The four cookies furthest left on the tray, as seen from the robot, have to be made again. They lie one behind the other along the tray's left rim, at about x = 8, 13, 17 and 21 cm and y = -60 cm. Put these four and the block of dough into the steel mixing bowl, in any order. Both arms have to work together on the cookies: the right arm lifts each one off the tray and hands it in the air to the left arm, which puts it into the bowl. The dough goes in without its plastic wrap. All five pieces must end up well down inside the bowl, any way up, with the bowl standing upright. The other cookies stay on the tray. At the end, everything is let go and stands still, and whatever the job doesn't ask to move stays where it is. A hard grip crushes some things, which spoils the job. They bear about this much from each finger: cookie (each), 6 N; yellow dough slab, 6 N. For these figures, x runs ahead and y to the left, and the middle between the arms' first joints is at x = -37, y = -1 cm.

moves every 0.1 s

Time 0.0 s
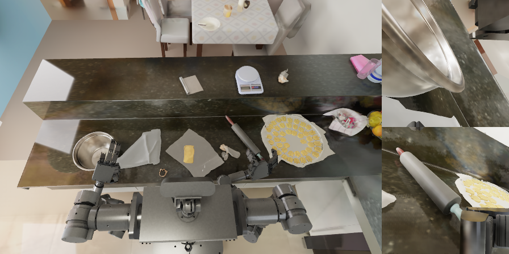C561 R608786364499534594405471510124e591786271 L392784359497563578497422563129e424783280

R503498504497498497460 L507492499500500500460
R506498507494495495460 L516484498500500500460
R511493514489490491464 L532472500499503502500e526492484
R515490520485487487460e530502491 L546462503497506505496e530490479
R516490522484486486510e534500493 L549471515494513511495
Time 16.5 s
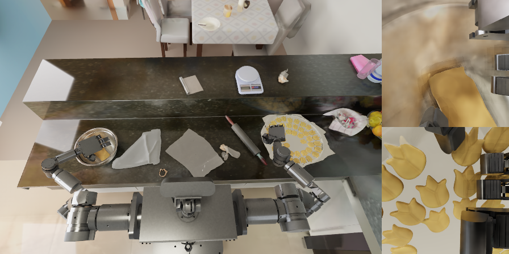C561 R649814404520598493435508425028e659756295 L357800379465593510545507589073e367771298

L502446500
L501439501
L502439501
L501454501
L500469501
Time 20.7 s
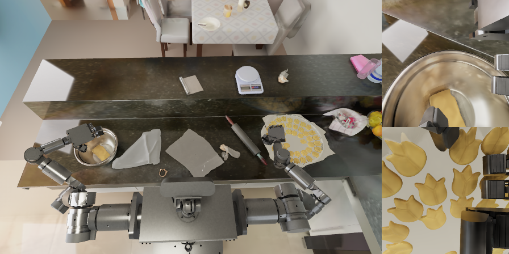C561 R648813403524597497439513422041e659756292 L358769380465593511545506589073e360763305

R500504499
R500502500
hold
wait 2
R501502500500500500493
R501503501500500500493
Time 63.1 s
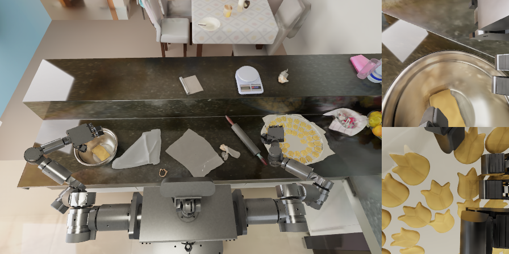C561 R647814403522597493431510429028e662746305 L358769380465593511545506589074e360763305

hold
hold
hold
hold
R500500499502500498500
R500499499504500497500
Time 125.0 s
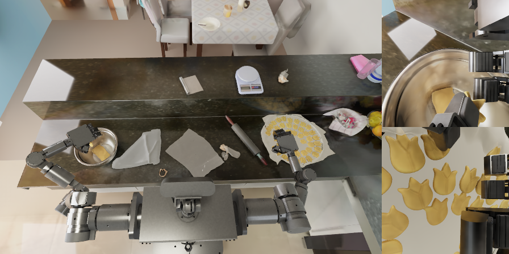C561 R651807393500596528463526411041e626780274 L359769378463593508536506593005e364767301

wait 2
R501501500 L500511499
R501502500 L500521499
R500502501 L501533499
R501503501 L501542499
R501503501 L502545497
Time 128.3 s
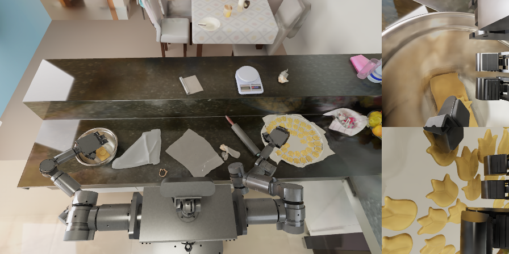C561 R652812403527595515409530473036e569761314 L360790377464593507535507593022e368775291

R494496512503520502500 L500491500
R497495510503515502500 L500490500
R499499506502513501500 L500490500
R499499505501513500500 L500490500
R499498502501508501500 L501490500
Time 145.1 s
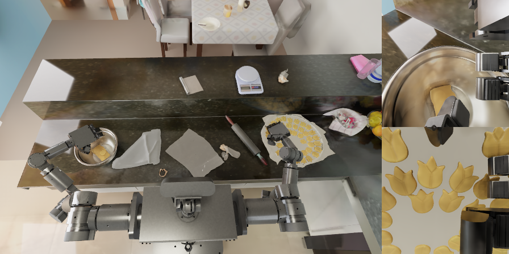C561 R649809402525596486468495405048e626777294 L361769377463593508535506593022e360768295

R503494501500499500482
R500492508505498504506
R496490514510497507500
R494495519514495510500
R491501523517494512500
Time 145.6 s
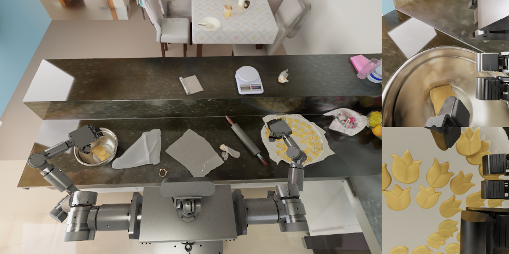C561 R648805410515599505476509403040e632775294 L361769377463593508535506593022e360768295

R490504521515494513500
R494501513509497510500
R492499515511497511500
R494505515512496508500
R492505512508497509500
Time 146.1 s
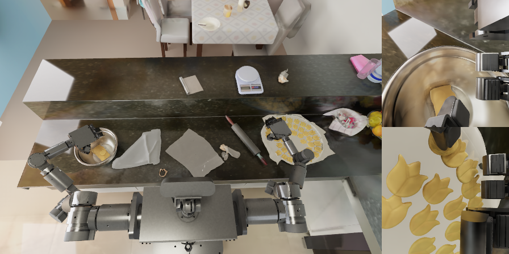C561 R645808417498597525480524405040e631772302 L361769377463593508535506593022e360768295

R497505507504498504500
R498505502
R499504500
R500503500
R504502500500509500500
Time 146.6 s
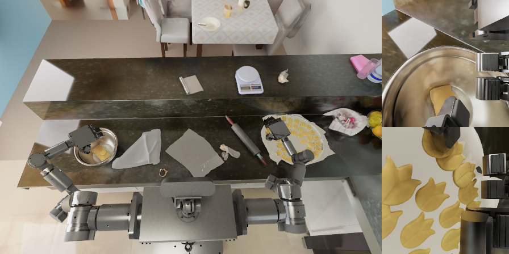C561 R644810419495596528478527406040e629771305 L361769377463593508535506593022e360768295

R508501500500517500500
R508502498500521499500
R509501498500523499500
R508502497499524500500e464513487
R508502497499524500500e464508493
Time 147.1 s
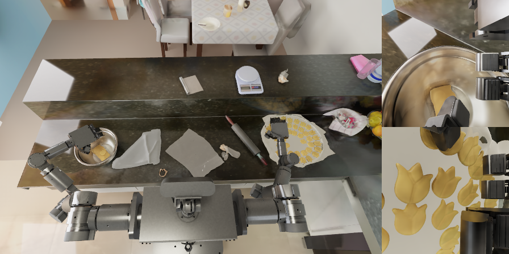C561 R650810418508596527442527423039e610779298 L361769377463593508535506593022e360768295

R507501496500522500500
R505501497500520500500
R503501498500514500500
R500500499501510501500
R499500500501505501500
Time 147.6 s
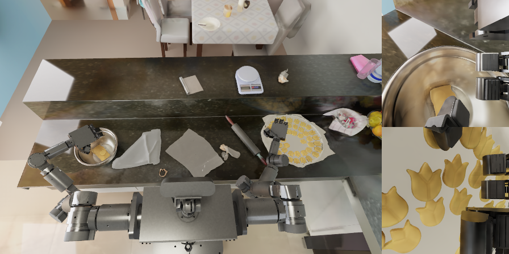C561 R652810417517596524423528442039e590776304 L361769377463593508535506593022e360768295

R497500501
hold
hold
hold
R502501499500507500500
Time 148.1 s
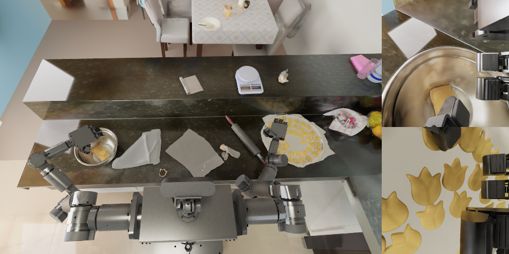C561 R653810417517596524422528444038e588774306 L361769377463593508535506593022e360768295

R504501497500513500500
R501500498501516502500
R502499497501518502500
R501499497502519502500
R502497498502520501500
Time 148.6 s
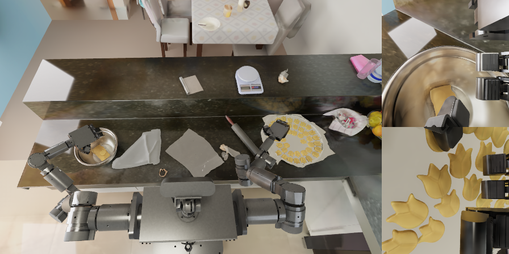C561 R655810414525595516408529472037e576757323 L361769377463593508535506593022e360768295

R502498497502521502500
R503499496502520502500
R503499497502517501500
R504499497501515500500
R503499497501512500500
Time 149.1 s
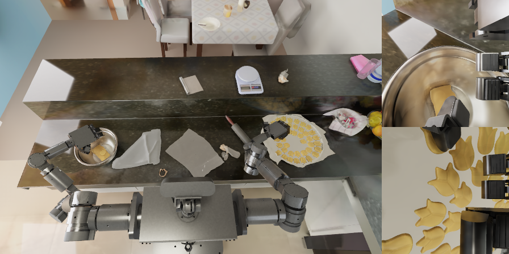C561 R655810413528596508404528503039e586749333 L361769377463593508535506593022e360768295

R502500498501508501500
R503500499501504500500
hold
Re496499501
Re492497501
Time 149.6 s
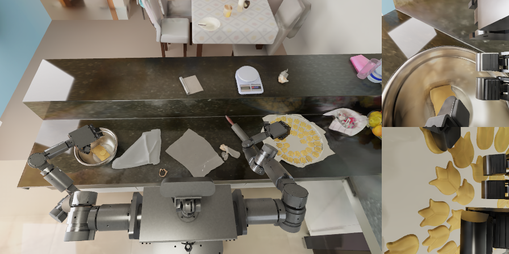C561 R656810412528596508404528509040e595750334 L361769377463593508535506593022e360768295

hold
hold
hold
hold
hold
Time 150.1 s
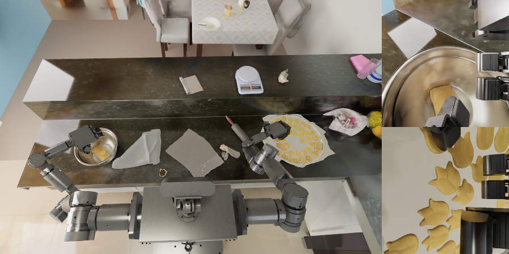C561 R656810412529596507404528509040e594750335 L361769377463593508535506593022e360768295

hold
hold
hold
R499497500500500500506e487493503
R499495500500500500506e482490504
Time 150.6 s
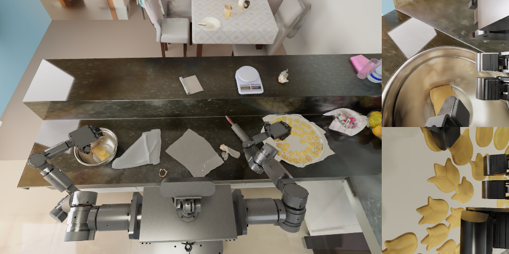C561 R657810411529596507404528509043e591748335 L361769377463593508535506593022e360768295

R498493500499498500500
R498491501500496501500
R496494502496486501500
R494498502491477500500
R492500500489475500500
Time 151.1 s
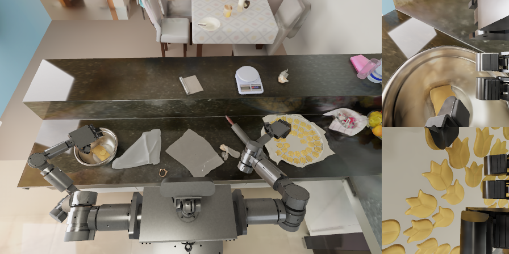C561 R655806413525596508405526483045e575743333 L361769377463593508535506593022e360768295

R491502500488473500500e473536464
R494503498487473499500e488534471
R495502496486471498500e502507496
R497503494485468498500e513496510
R496507493482464499500
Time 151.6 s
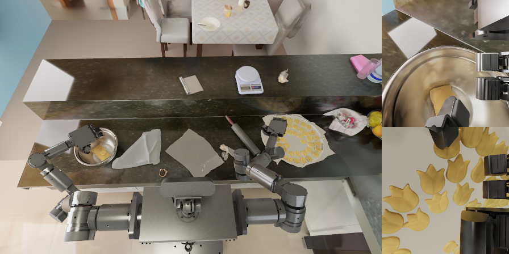C561 R651806415524597506424523440045e571750327 L361769377463593508535506593022e360768295

R497511490483470500500e526500512
R498510491487480500500e521506505
R502503496495493498500
hold
hold
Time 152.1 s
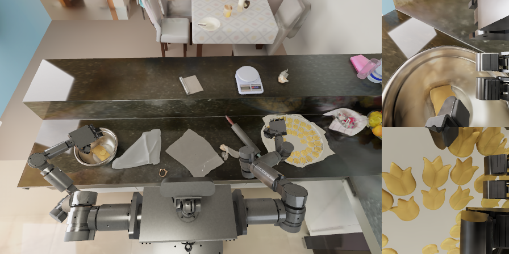C561 R651808413524597499440514421045e579750330 L361769377463593508535506593022e360768295

hold
R499504499499499501500
R499507498
R500507498
R500507499
R500506500
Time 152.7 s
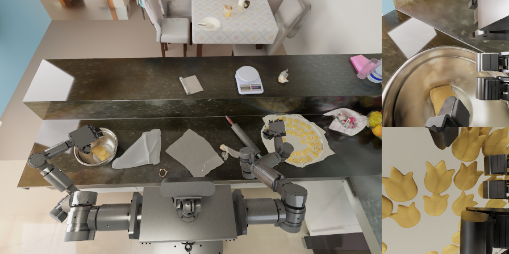C561 R650811413523597498440513421045e579751329 L361769377463593508535506593022e360768295

R500505500
R501504499
R501503499
R500502500
R500502500
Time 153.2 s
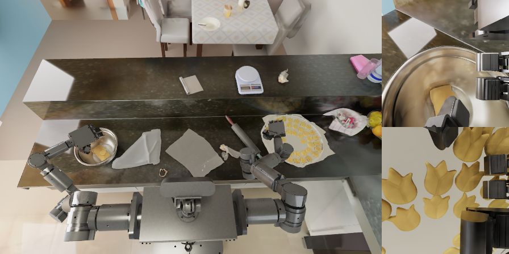C561 R650812413523597499440513421045e580752329 L361769377463593508535506593022e360768295

hold
hold
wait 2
R501502499499500500492
R503503498498500501492
R502503498
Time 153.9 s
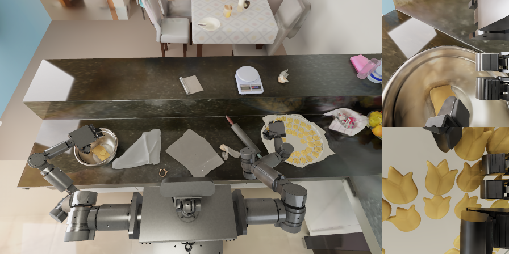C561 R651813413522597497440511420036e581752329 L361769377463593508535506593022e360768295

hold
hold
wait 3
R501501500500500500493
R501501500500500500493
hold
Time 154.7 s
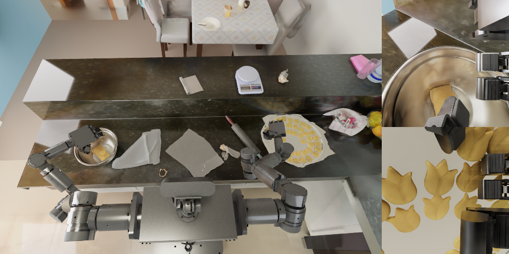C561 R651813413522598497440511420030e581752329 L361769377463593508535506593022e360768295

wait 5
R500499500
R500499500
R500498500
R500497500
R500496500
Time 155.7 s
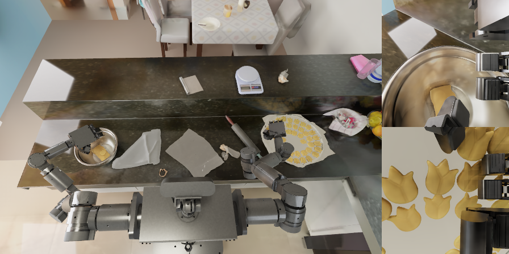C561 R651813412522598497440511420030e581752330 L361769377463593508535506593022e360768295

R500494500
R500493500
R500493500
R500490501
R500489501
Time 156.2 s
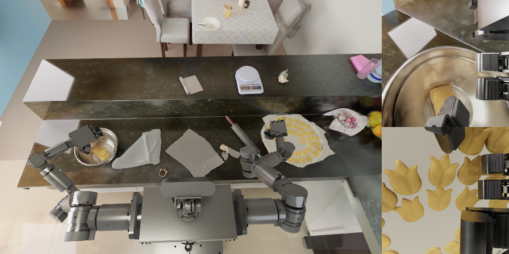C561 R652810412523597496440511421030e580750330 L361769377463593508535506593022e360768295

R500494501
R499498501
hold
hold
hold
hold
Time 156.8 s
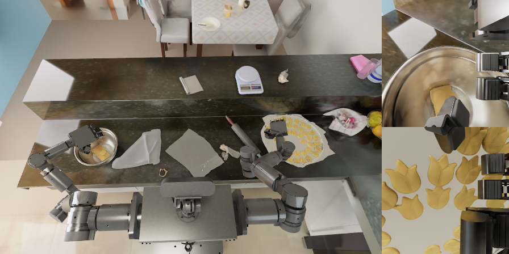C561 R652809412523597496440511420030e580750331 L361769377463593508535506593022e360768295

R500500500500500500512
R500501500501500500512
R500505501501500500505
R500508500
R499509500
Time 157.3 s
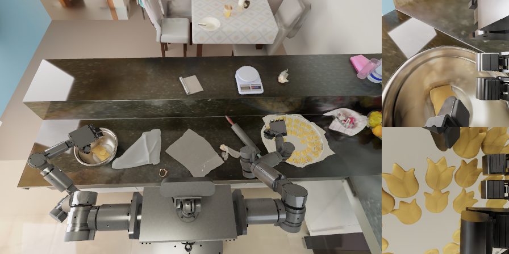C561 R651810412522597497440511421039e580751330 L361769377463593508535506593022e360768295

R500508500
R500507500
R500505500
R500504500
R500503500
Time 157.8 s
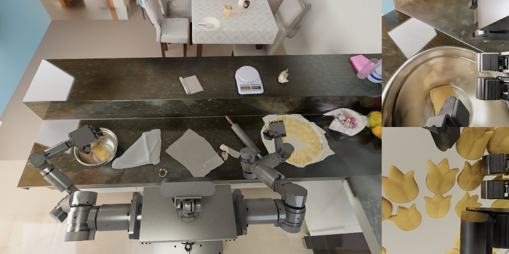C561 R651813413522598498440511421039e581752329 L361769377463593508535506593022e360768295

R500502500
hold
hold
hold
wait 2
R500502500500500499487
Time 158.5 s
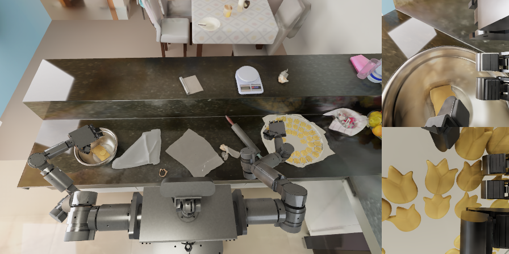C561 R651813413522597498440512421034e581752329 L361769377463593508535506593022e360768295

R500503499500500499487
R500502499500500500505
hold
hold
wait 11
R500500500
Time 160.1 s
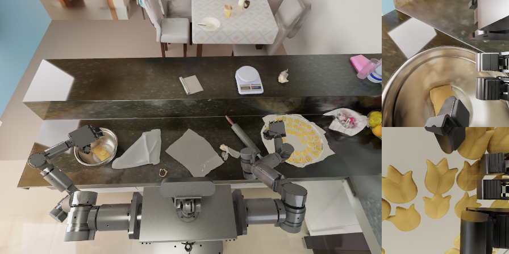C561 R651813413523597498440512421028e581753329 L361769377463593508535506593022e360768295

R500498499
R500497499
R500496500
R500495500
R501494500
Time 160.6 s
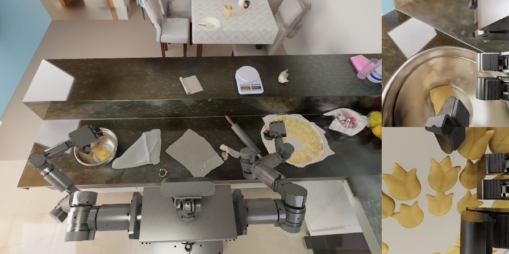C561 R651812412523597497440512421028e581752329 L361769377463593508535506593022e360768295

R501493500
R500490500
R500489500
R500493501
hold
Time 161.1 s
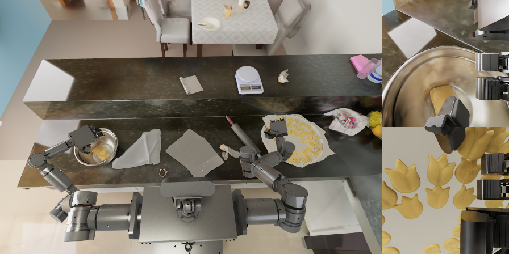C561 R652808412523597497440512421028e580751330 L361769377463593508535506593022e360768295

hold
hold
Re500512491
Re500524482
R500502499e503527479
Re505528477
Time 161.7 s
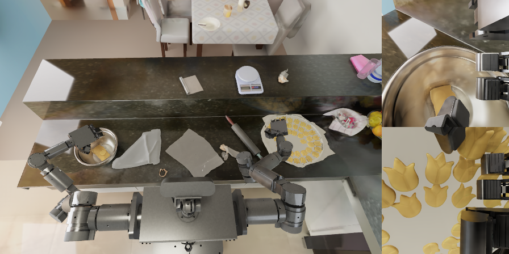C561 R652807413523597497440512421028e581758325 L361769377463593508535506593022e360768295

R498501499e508530474
R497503498e511532470
R494501501e514533468
R492501502e517532467
R491501503e521530467
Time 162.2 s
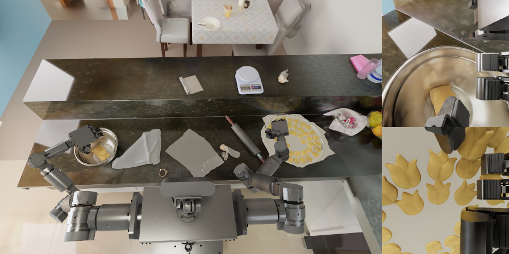C561 R653808411524597496439511421028e586768315 L361769377463593508535506593022e360768295

R491500503e525528466
R490500503e530527465
R491500503e534526464
R491500503
R488501504
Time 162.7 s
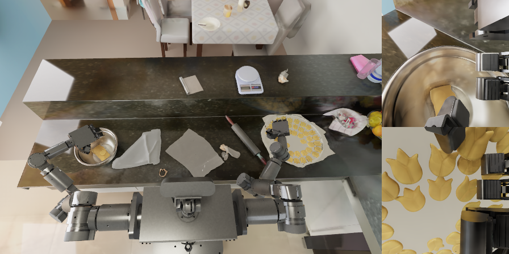C561 R655808411524597495439512422028e593775308 L361769377463593508535506593022e360768295

R487501504501498502500e517512481
R488500504501498502500e517512482
R488501503501497501500
R485500504502497502500
R484501505502497502500
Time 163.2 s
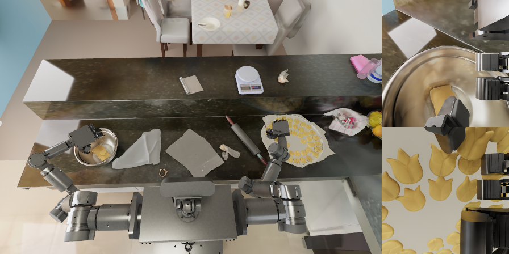C561 R655808411525597495439512421028e596777305 L361769377463593508535506593022e360768295

R488500505
R490500504
R494500502
R496500501
R497500501
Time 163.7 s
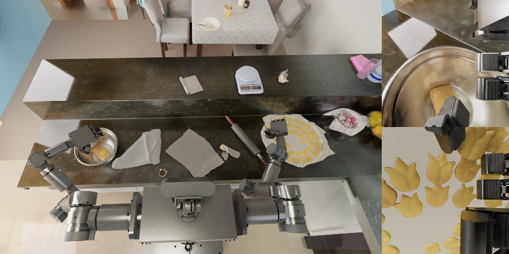C561 R652808412523597497440512420028e597778304 L361769377463593508535506593022e360768296

hold
hold
hold
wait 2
R499494500501498500500 L510499502501502499500
R497489500502496501500 L520497503502503499500
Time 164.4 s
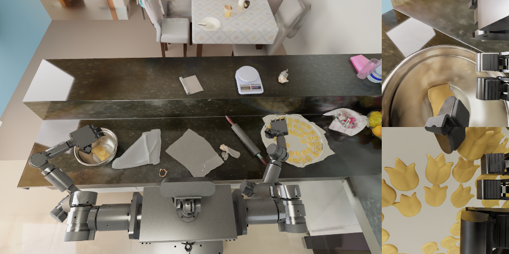C561 R651806412523597498442512419029e600778302 L363769377464593509537505593022e361769296

R494484501505492502500 L533495503504505498500
R491481501508488503500 L542494504505507497500
R488483500510484503500 L545494505505507497500
R486485500511480504500 L545493505506507497500
R487492500508484504500 L545494505505507496500
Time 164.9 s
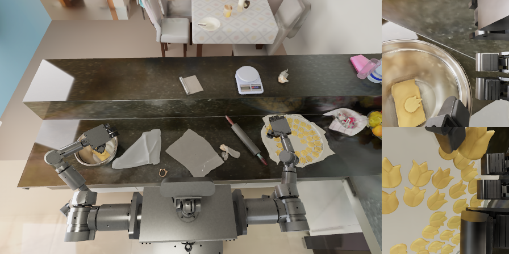C561 R645797413515597520464525410029e626779289 L386766380470593522548495588022e371773298

R488494499507487505500 L525497503503503498500
R483492499509484507500e497498509 L525496503503503498500
R460484499510481513500e481506515 L539494504505506497500
R444480498507482516500 L545493504505507497500
R443483498503487514500 L544493505505507497500
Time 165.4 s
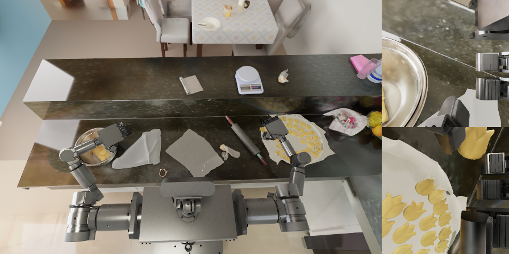C561 R627791411490594533487532406028e630777289 L406763383477592532556485581022e381776300

R443484497500490514500 L544493505506507497500
R442486496499492513500 L545494504505507496500
R443487496498494513500e483508498 L545494505505507496500
R443486496497494513500e484507499 L545493505505507497500
R443486496496495512500 L545493504505506497500
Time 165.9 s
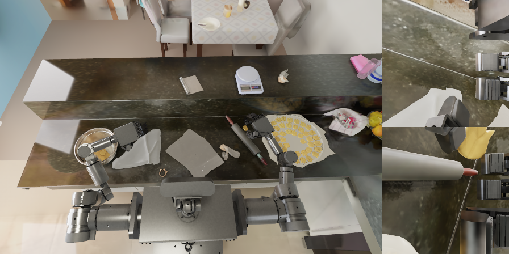C561 R595782409461589526493525403028e624780289 L430760386487589545565474571022e393777302

R442486496495496512500 L545493504505506497500e531499505
R443487496495496512500 L544494505505507497500e530497506
R443487496495496512500e498502504 L545493505505507496500
R443487496495496512500e510497509 L545493504505507496500
R445487497496497511500 L545493504505507497500
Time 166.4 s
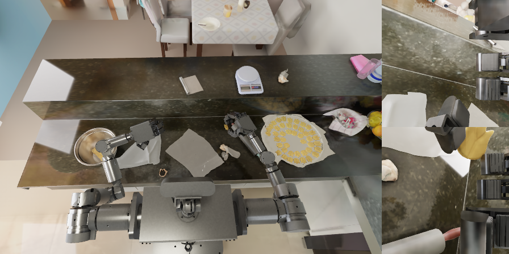C561 R562775405438578512496512401028e626779292 L455757390499584555572463559022e408776305

R444487496495497511500 L545493504505507497500
R444486496493497512500e513483537 L545493504505507497500
R444487496493497513500 L545493505504507497500
R442485496494497513500 L544493505505507497500
R441485495494496513500 L544493504505507496500
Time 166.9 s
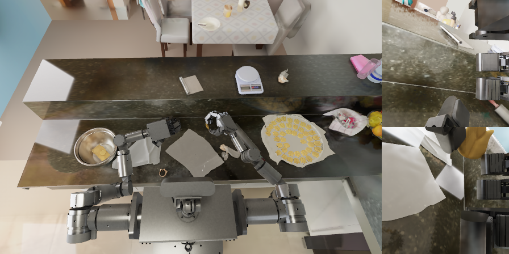C561 R531768402422562499501500400028e626775306 L479753394511577562577453544023e419771309

R445486496495496513500 L545493504505507496500
R449487496495497512500 L545493504505506497500
R459489497496498509500 L540493503504506497500
R467491498497498507500 L535494503503506497500
R479495499498498504500 L523496502502504499500
